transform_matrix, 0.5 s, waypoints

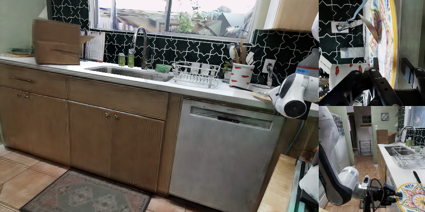R 243 -439 19, 26 -95 -15, -5 15 -99, 40. Camera 124 737 256, 60 -74 -32, -75 -65 10
matrix: -0.964 -0.045 0.262 0.243 -0.266 0.146 -0.953 -0.439 0.005 -0.988 -0.153 0.019; gripper: 0.040

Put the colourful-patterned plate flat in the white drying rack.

matrix: -0.964 -0.046 0.263 0.241 -0.267 0.148 -0.952 -0.437 0.005 -0.988 -0.154 0.019; gripper: 0.000
